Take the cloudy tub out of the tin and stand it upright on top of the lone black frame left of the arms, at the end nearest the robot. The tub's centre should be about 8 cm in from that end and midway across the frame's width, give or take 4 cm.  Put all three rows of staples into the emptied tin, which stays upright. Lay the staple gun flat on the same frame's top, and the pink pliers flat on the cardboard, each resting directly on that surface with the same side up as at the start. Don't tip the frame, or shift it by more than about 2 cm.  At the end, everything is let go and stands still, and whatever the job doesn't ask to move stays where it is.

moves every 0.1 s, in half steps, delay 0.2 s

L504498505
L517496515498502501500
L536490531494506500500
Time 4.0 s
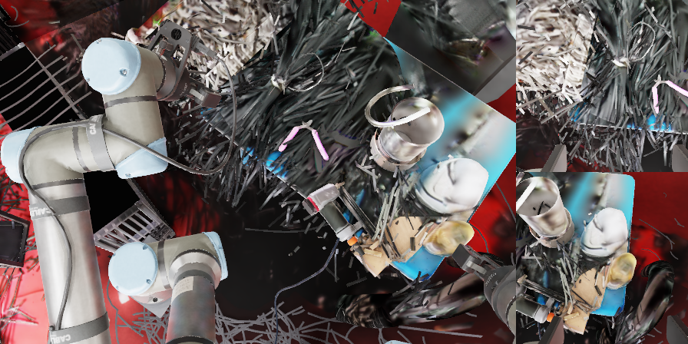C572 R604696271525588541585501447087 L470694363528587541582500443088

L560488549492510501500
L586490565490512502500
L618498576488514503500
L653510581487516505500
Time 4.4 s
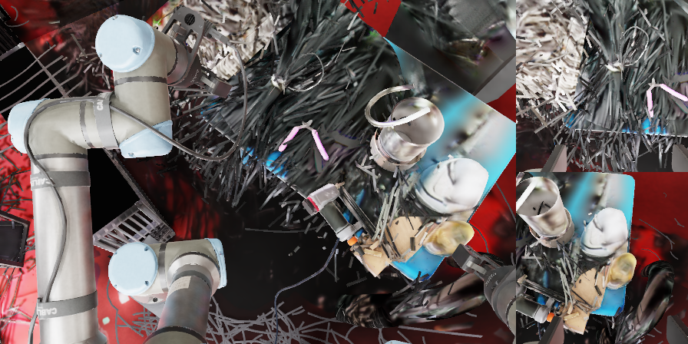C572 R604696271525588541585501447087 L478693369529589536580498440088

L690528577487518505500
L723548564488520507500
L755570541488520509500
L778590512491520510500
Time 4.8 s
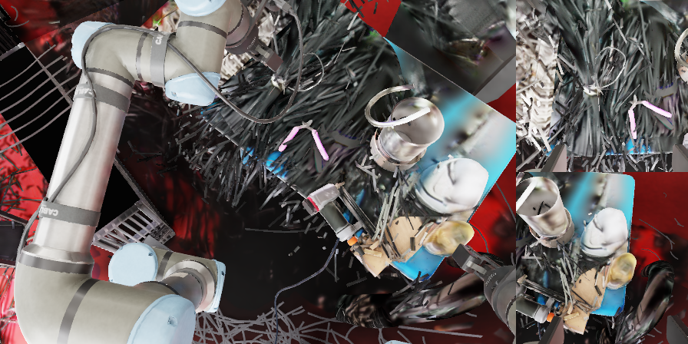C572 R604696271525588541585501447087 L506696383530592526573495432088

L790608477494518511500
L686574476497512508500
L685582452498510507500
L696598429498512507500
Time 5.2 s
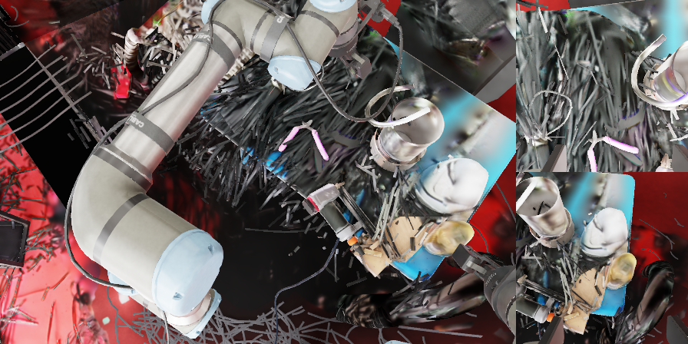C572 R604696271525588541585501447087 L555711384526595517565496424088

L675586433500510504500
L653586424500510504500
L646588412501508504500
L676610381500512506500
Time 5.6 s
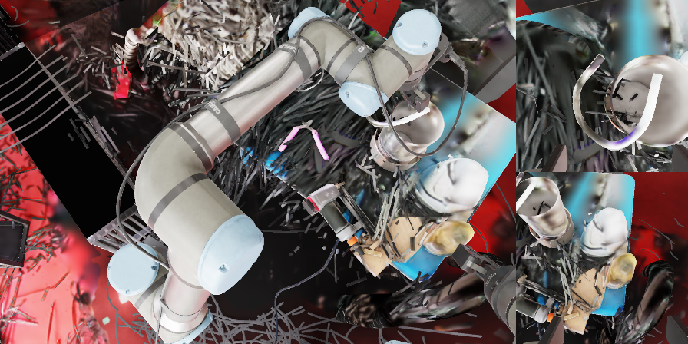C572 R604696271525588541585501447087 L586726373524596515560497420088

L625586403502508506500
L576556437501506504500
L533526474
L509508494
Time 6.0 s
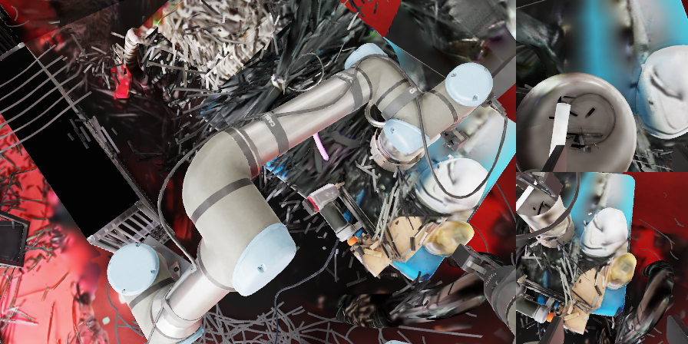C572 R604696271525588541585501447087 L611742355522597514555500417088

hold
hold
hold
L501514502500500500482
L501526502500500500482
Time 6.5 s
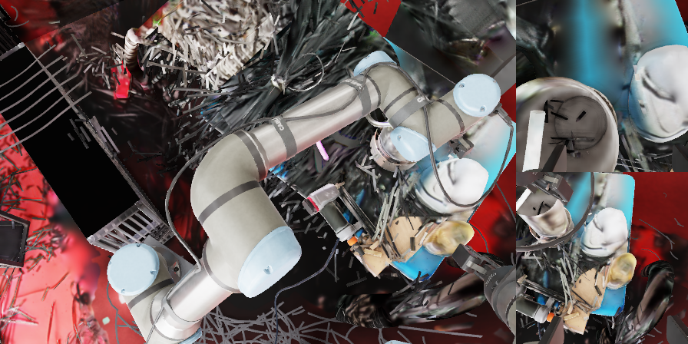C572 R604696271525588541585501447087 L614744353521597514555500416088

L503534501500500500483
L503534503
L501526502
L500526500498500501466
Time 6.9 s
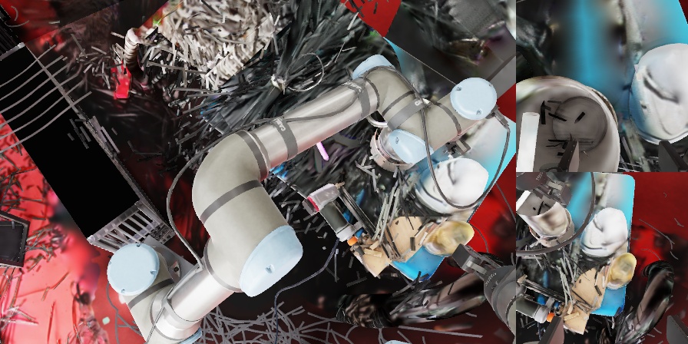C572 R604696271525588541585501447087 L614748354522597514555500416070

L498528501498500501466
L501534502500500500467
L499536503500500500482
L500534500
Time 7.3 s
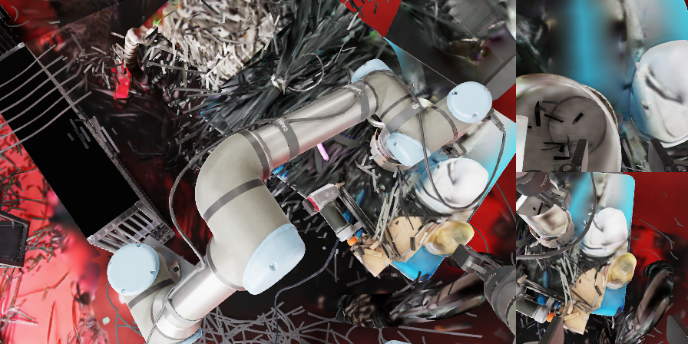C572 R604696271525588541585501447087 L614753354521597514555500416047

L499530498
L500518500500500500464
L500508500500500500464
L500502500500500500464
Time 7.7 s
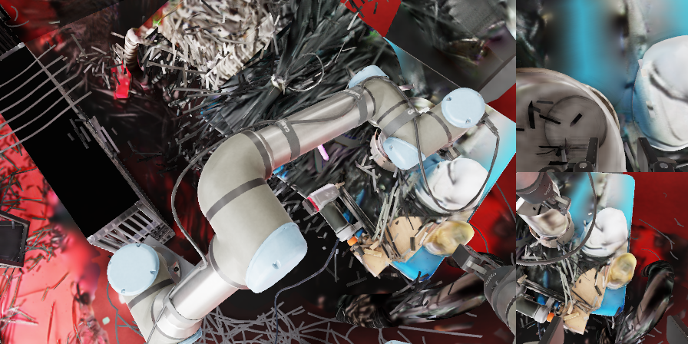C572 R604696271525588541585501447087 L614759354522597514555500416036

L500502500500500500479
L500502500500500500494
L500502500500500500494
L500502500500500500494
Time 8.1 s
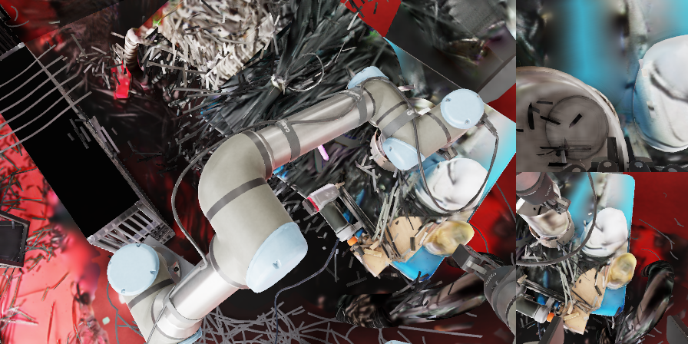C572 R604696271525588541585501447087 L614759354522597514555500416007

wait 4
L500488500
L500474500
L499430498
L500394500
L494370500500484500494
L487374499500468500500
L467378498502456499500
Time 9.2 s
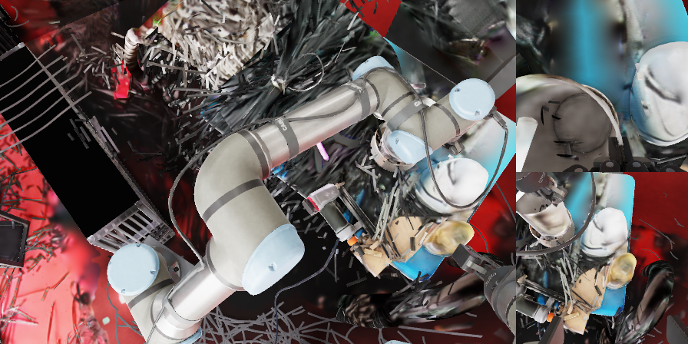C572 R604696271525588541585501447087 L614747354521597514555500417002

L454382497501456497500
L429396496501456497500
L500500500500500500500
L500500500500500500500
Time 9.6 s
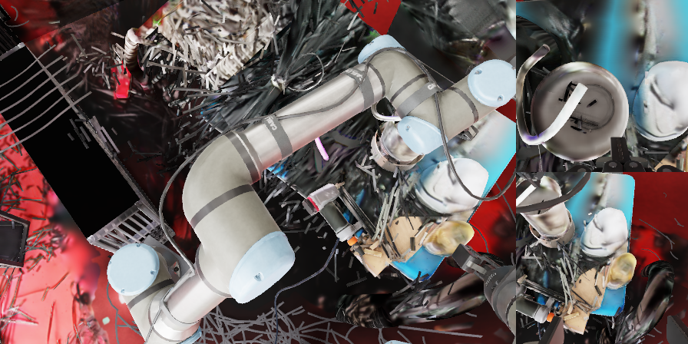C572 R604696271525588541585501447087 L608727354517597519574500433000

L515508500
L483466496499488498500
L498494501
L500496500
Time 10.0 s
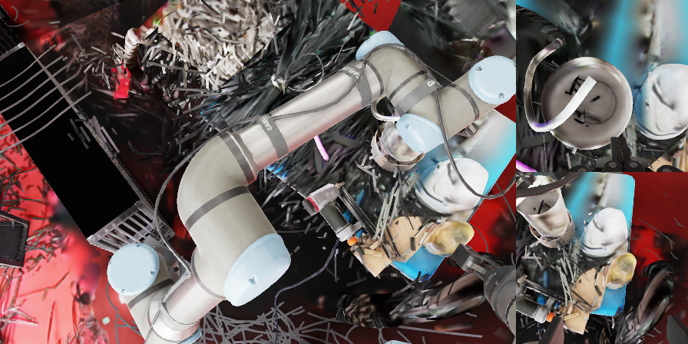C572 R604696271525588541585501447087 L607725353516597519577500436000

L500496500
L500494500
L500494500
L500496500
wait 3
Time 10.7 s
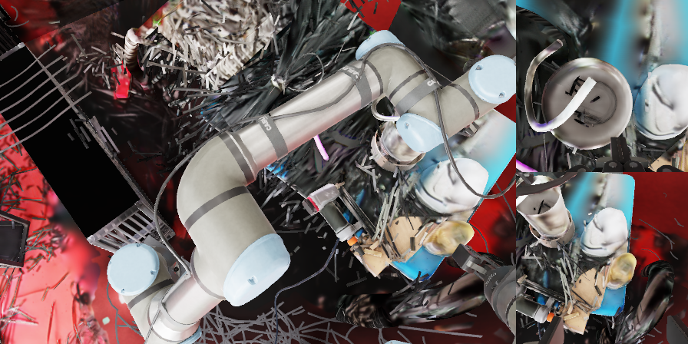C572 R604696271525588541585501447087 L607725353517597519577500436000

L504510500500504500540
L509522501500510500540
L513532501500514500540
L513538501501514502540
L513532501501510502538
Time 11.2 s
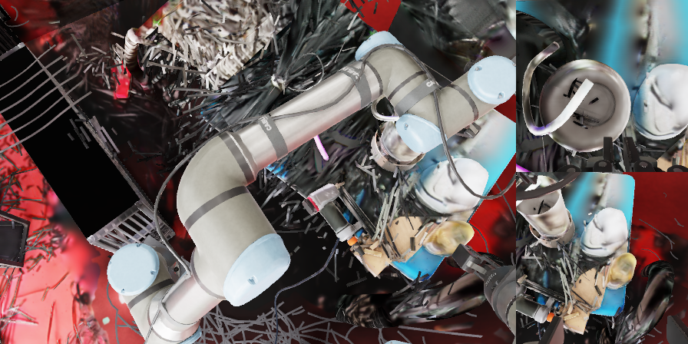C572 R604696271525588541585501447087 L608726353518597519574499433019

L513534501500512500526
L514534499500512500514
L514538499500514500500
L513538501501514502500
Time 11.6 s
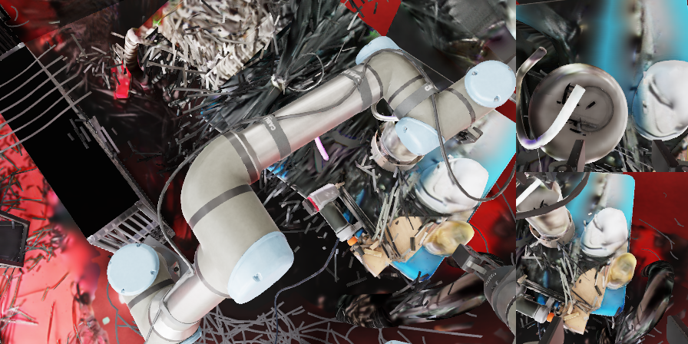C572 R604696271525588541585501447087 L610731354519596518569500428061

L513534499498512501500
L513534499498512501500
L513534499498512501500
L513538501501514502500
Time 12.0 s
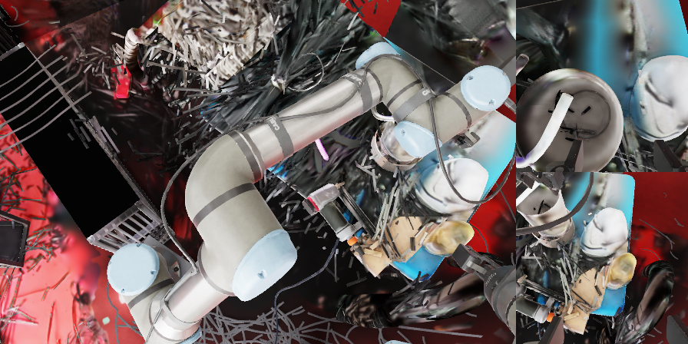C572 R604696271525588541585501447087 L612736354521596516563500422063

L513538501501514502500
L513534501500510500500
L508534499500506500500
L504536500
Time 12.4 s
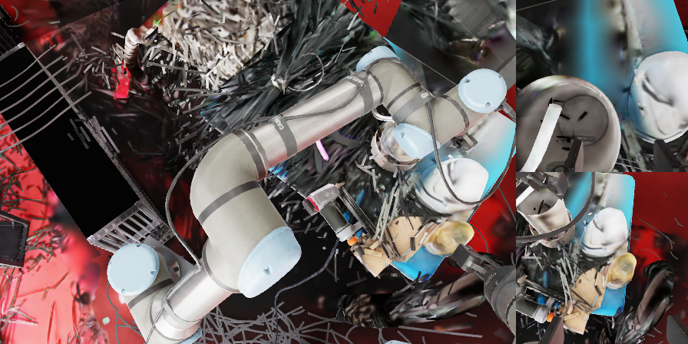C572 R604696271525588541585501447087 L614741354522596515556500417063

L503542501
L504542500
L503538501
L502536499498500501474
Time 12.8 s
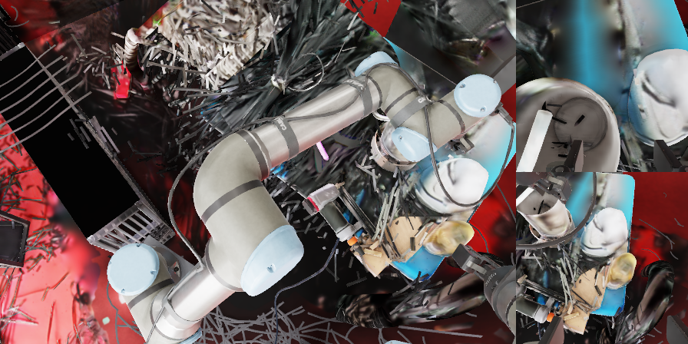C572 R604696271525588541585501447087 L615746354522596515555500417063

L500538500498500501474
L500542500498500501475
L500542500501500502489
L500542500
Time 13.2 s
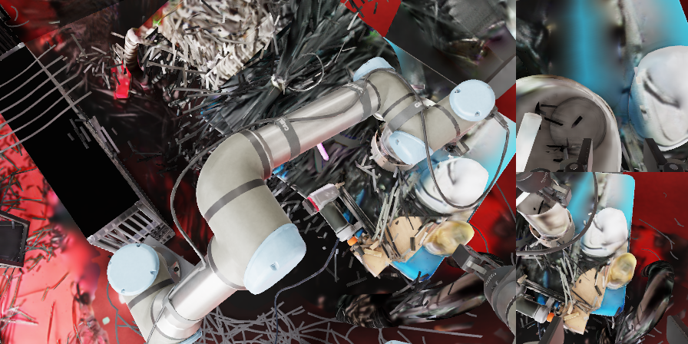C572 R604696271525588541585501447087 L616752354522596514555499417042

L500538500
L501524497500500500464
L501514497500500500464
L501508497498500501465
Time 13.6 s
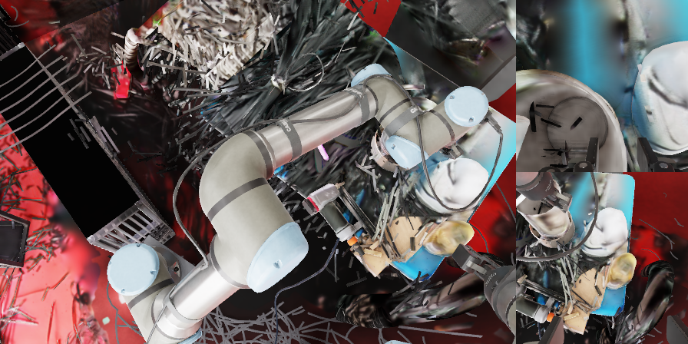C572 R604696271525588541585501447087 L616757354522596515555500417036

L501506497498502501480
L501504497498502501494
L499508498
L500506500
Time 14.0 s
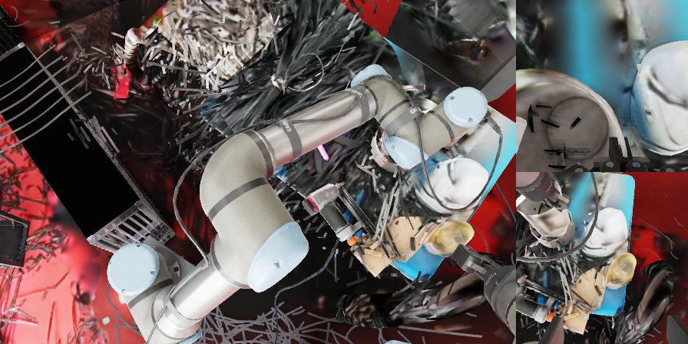C572 R604696271525588541585501447087 L616758354522596514555500416004

L498506501
L498506501
L497506499
L497504499
L498504501
L498490501
L497476499
L497434499
L500392500
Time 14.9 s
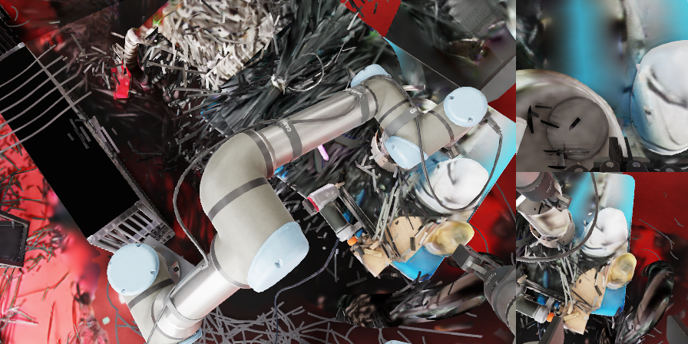C572 R604696271525588541585501447087 L616757354522597514555499416004

L496368500502484499497
L487370501502468499497
L469374497502456499497
L455378496500456500497
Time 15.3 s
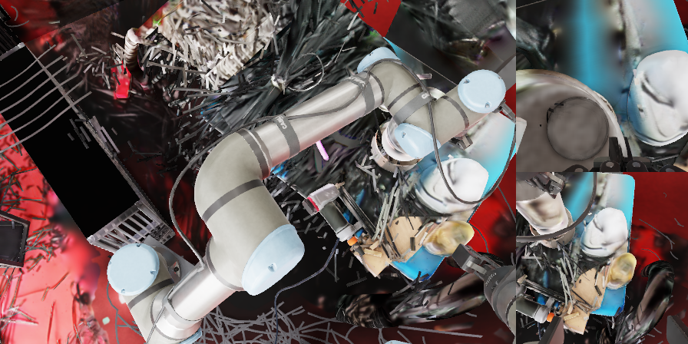C572 R604696271525588541585501447087 L615740354521597515559500419004

L431392493500456500497
L418402494500456500497
L440442496500472500497
L474474500500488500497
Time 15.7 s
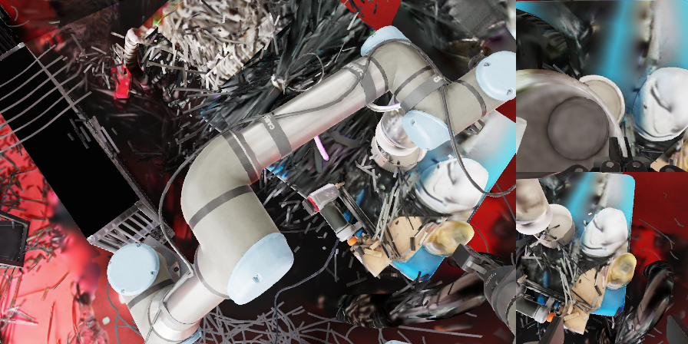C572 R604696271525588541585501447087 L606720354516597520579500439004

hold
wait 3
L492496507
L471492529500496500497
L438488561500490500497
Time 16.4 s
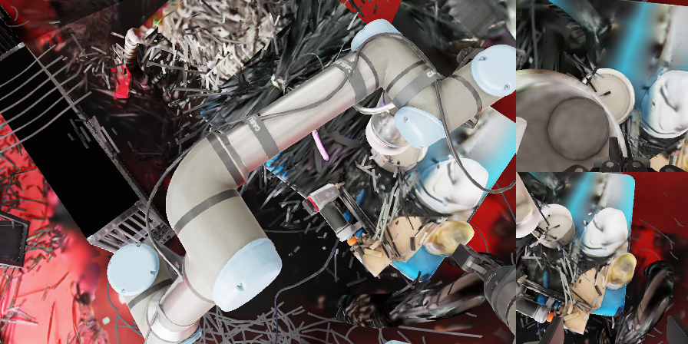C572 R604696271525588541585501447087 L600715353514597522584500446004

L401482593500482500497
L365478616500476500497
L328476631500472500497
L293478636500468500497
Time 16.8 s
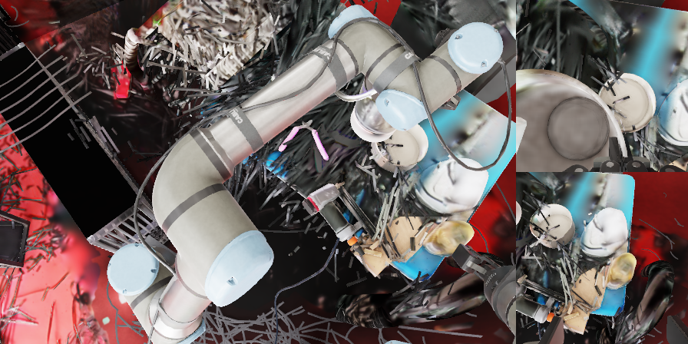C572 R604696271525588541585501447087 L588713365512597523588500453004

L262480631500464500497
L236484615500460500497
L215488594502458499497
L200496567502456499497
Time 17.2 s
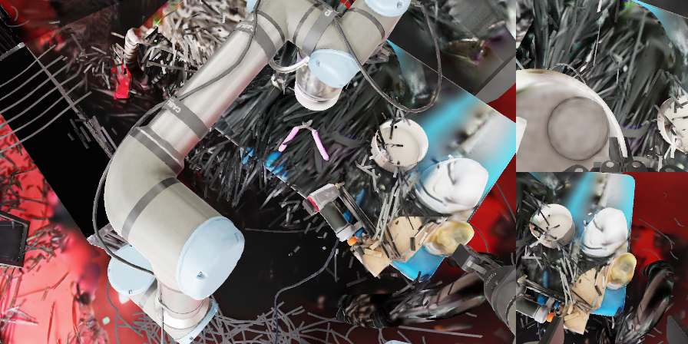C572 R604696271525588541585501447087 L550709390506597524596501472004

L192504536500452500497
L195514502500450500497
L202526470500450500497
L221536441501450502497
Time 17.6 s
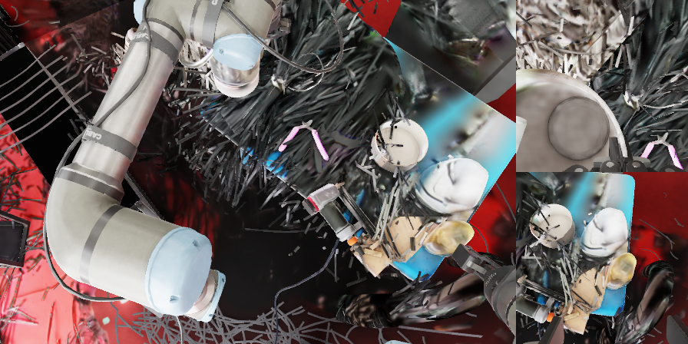C572 R604696271525588541585501447087 L495709401499597526600501500004

L242546415499450503497
L269554396501450502497
L298564380500452500497
L330568374500454500497
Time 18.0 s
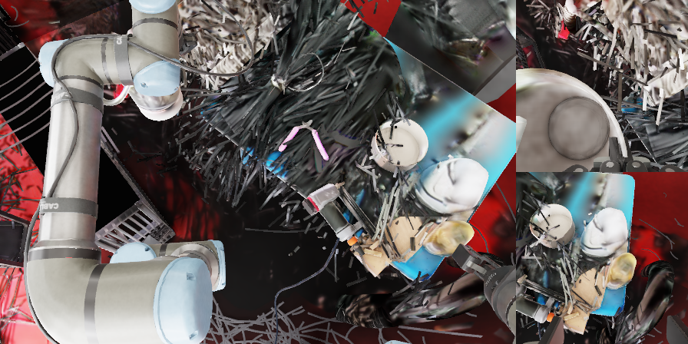C572 R604696271525588541585501447087 L445716390490597524595502532004

L357574372500456500497
L384576376500458500497
L409578383500460500497
L428574395500464500497
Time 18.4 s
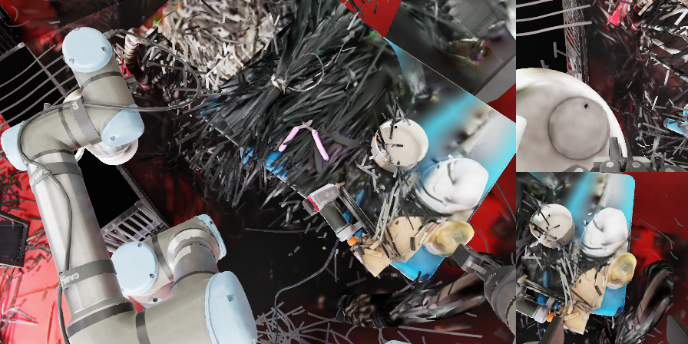C572 R604696271525588541585501447087 L414729367484597520582502558004

L444568408500470500497
L458560422500474500497
L471550438500478500497
L480538456501484502497
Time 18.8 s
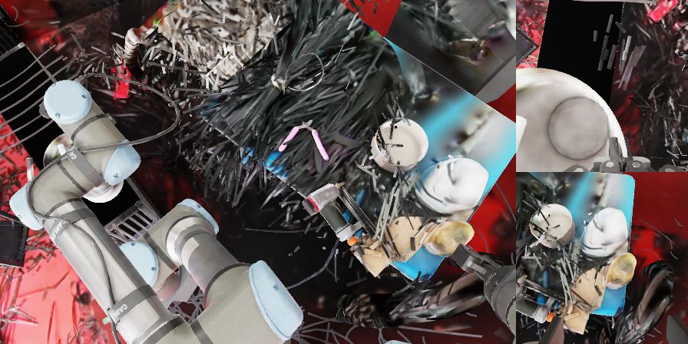C572 R604696271525588541585501447087 L401742348480597516567502574004

L489522477500492500497
L496510491
hold
hold
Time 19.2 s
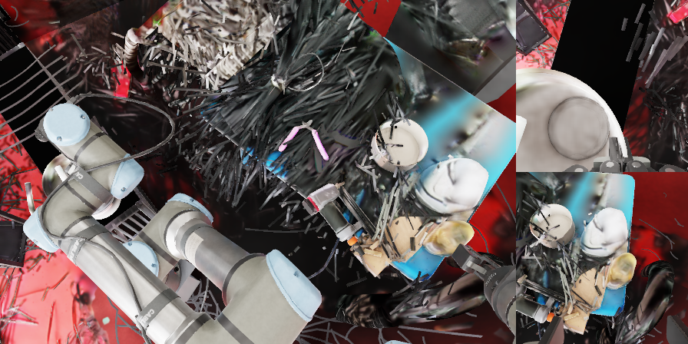C572 R604696271525588541585501447087 L398748341478597514560502580004

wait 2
L500512500
L500524500
L500534500
L500528500
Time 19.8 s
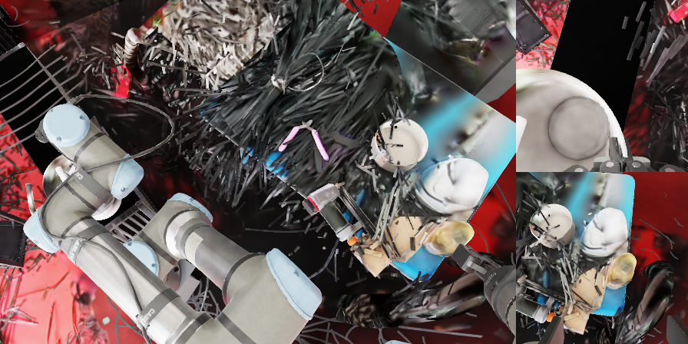C572 R604696271525588541585501447087 L398750341478597514560502580004

L500520500
L498512501
L500510500
L498510501
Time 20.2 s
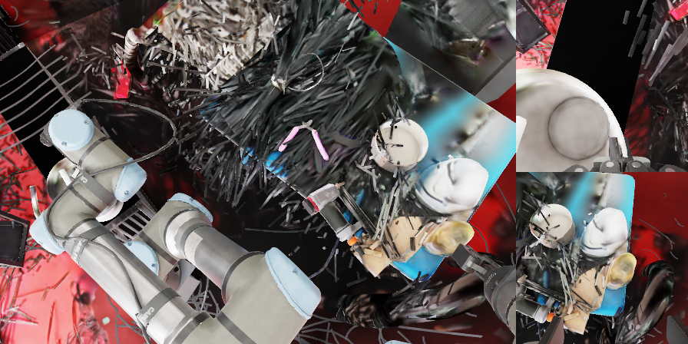C572 R604696271525588541585501447087 L398754341478597514560502580004

L500506500500500500537
L498502501500500500537
L500500500500500500537
L500500500500500500525
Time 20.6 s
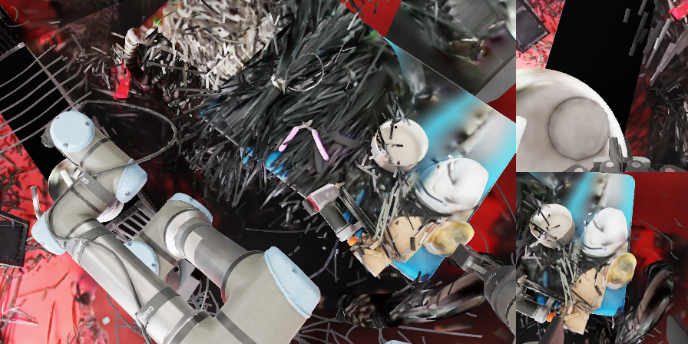C572 R604696271525588541585501447087 L398756341478597514560502580009

L500500500500500500513
hold
hold
hold
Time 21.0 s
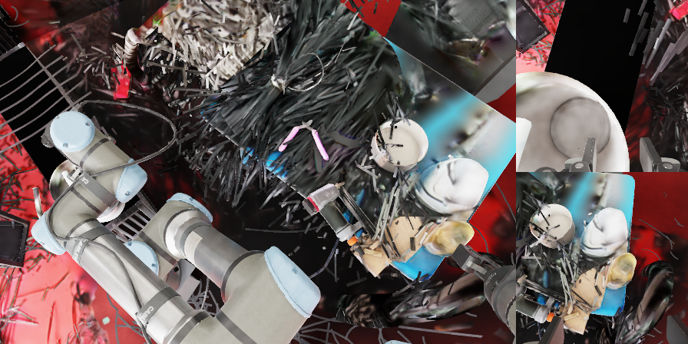C572 R604696271525588541585501447087 L398756341478597514560502580041

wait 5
L500486500
L500472500
L504444500
L508428499
L528426495501516502522
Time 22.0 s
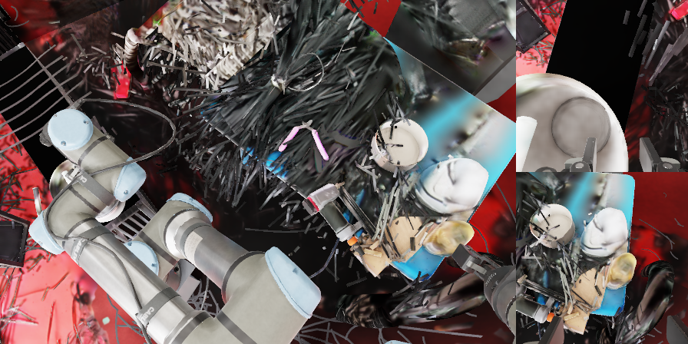C572 R604696271525588541585501447087 L398753340478597514560502580041

L548436492501532502522
L541464495500528500522
L516482498500512500510
L498500501
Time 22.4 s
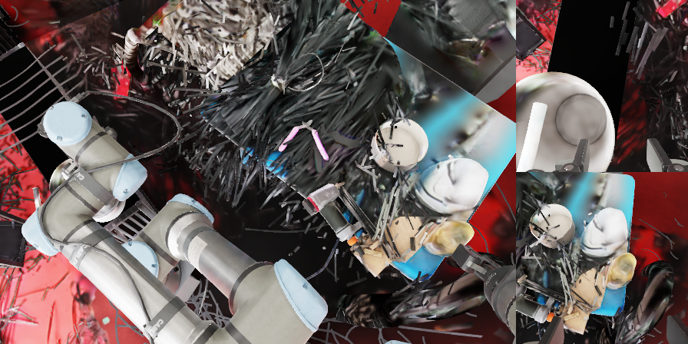C572 R604696271525588541585501447087 L403741340480597516568502573058

hold
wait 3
L504500505
L516498517501502497500
L534498536502502495500
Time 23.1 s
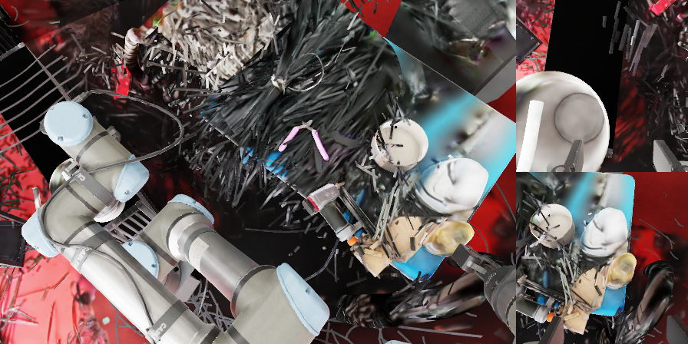C572 R604696271525588541585501447087 L404740340480597517570502571062

L552498555503504492500
L575500569503506490500
L595502576502508488500
L616506581499508487500
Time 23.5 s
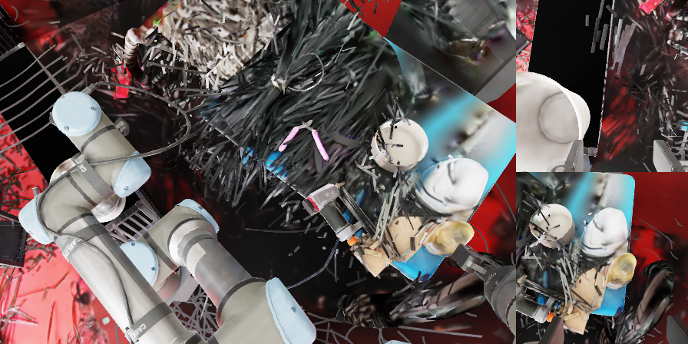C572 R604696271525588541585501447087 L411740346484597518571499570062

L633512576499508486500
L648518570497508486500
L658522556497508488500
L658524541494506491500
